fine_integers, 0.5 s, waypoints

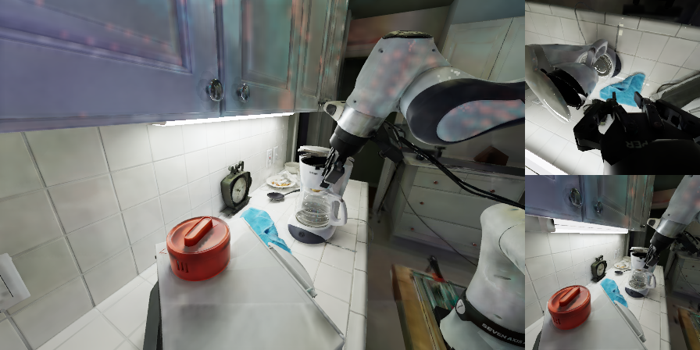R 441 -2 304, 30 -30 -91, -11 93 -34, 46. Camera 396 540 501, 38 -85 -35, -91 -42 3
44105,-188,30397,-2361,28132,-4727,4578

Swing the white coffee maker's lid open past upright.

42392,-6142,34513,-3753,23903,-12806,4645
